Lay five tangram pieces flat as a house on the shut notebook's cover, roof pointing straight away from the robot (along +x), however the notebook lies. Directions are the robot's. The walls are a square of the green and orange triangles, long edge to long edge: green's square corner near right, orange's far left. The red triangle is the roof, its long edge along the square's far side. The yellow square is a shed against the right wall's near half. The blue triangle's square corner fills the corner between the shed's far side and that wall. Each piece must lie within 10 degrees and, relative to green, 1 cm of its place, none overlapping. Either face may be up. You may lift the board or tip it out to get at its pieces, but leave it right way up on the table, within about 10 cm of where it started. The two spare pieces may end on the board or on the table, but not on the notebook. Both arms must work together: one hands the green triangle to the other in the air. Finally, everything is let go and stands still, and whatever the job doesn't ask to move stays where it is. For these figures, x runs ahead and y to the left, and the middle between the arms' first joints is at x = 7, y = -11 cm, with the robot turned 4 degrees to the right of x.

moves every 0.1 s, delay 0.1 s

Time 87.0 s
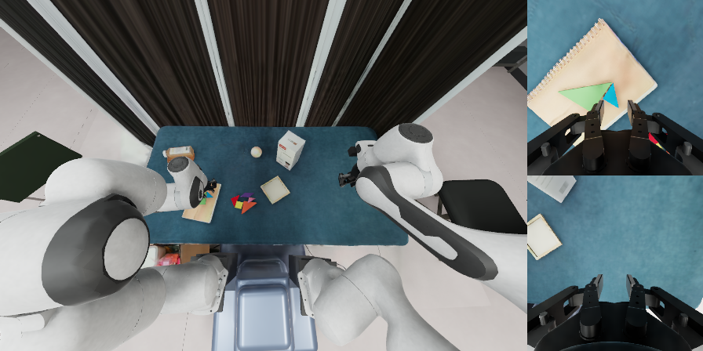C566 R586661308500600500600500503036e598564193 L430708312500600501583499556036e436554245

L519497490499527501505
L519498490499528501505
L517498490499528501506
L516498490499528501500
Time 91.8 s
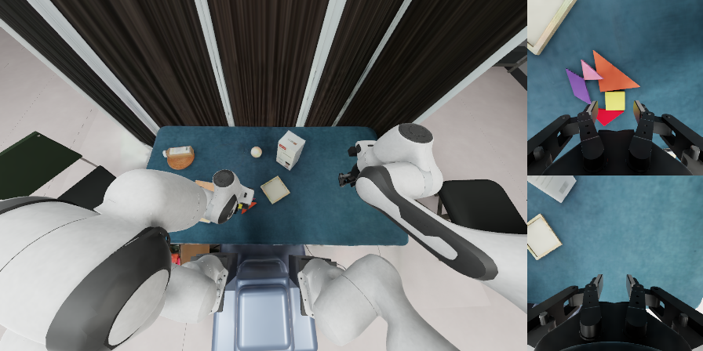C566 R586661308500600500600500503036e598564193 L469711300501600500475500403054e445554243

hold
L499499498
L499499498
L499499498
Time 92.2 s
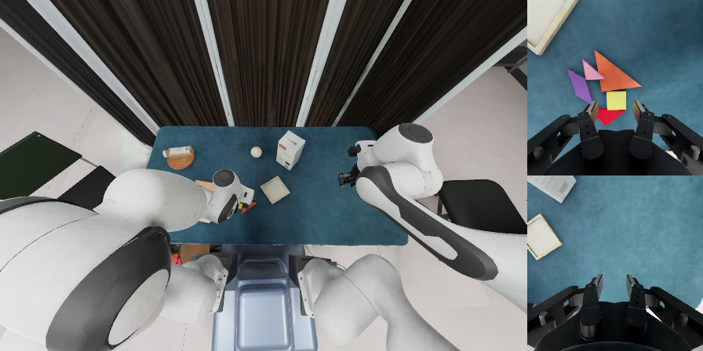C566 R586661308500600500600500503036e598564193 L469710300501600500475500403054e445554243

L499499498
hold
hold
hold
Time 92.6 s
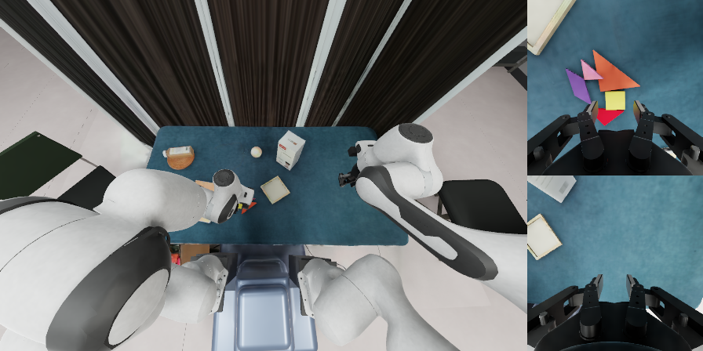C566 R586661308500600500600500503036e598564193 L469711300501600500474500403054e445554243

hold
L500505501
L500511501501498500500
L501511501
L501516501
L502519501
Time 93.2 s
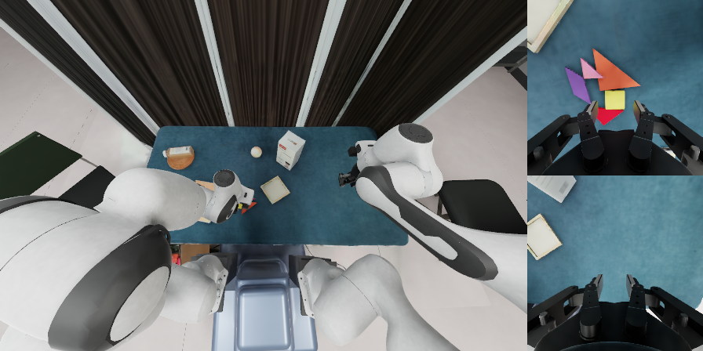C566 R586661308500600500600500503036e598564193 L468711300500600500476500403054e445555245

L502518501
L503518502
L503517502
L504514503
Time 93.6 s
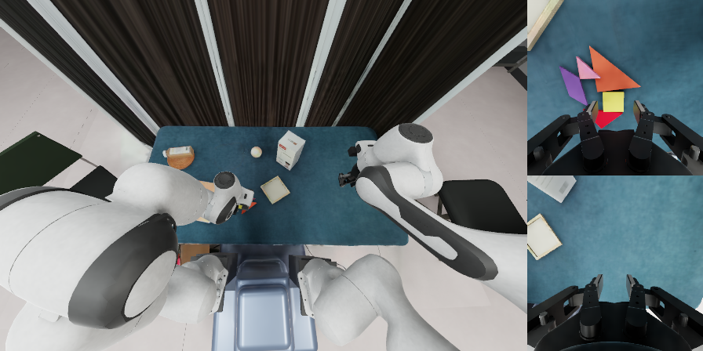C566 R586661308500600500600500503036e598564193 L468715299500600500476500403054e446556248

L504513504
L504511504
L504511504
L504510504
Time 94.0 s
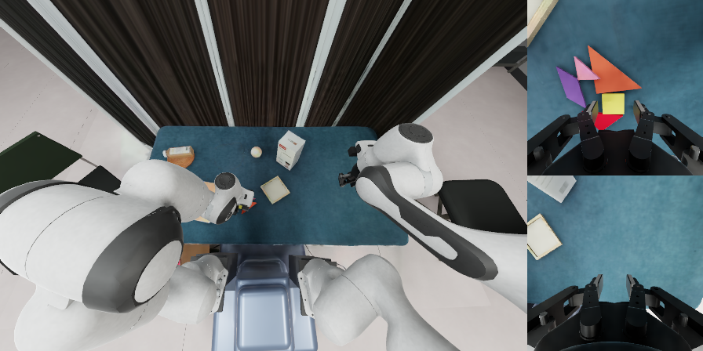C566 R586661308500600500600500503036e598564193 L468716299500600499476499403054e447557251

L504510503
L503510503
L503510503
L503510503
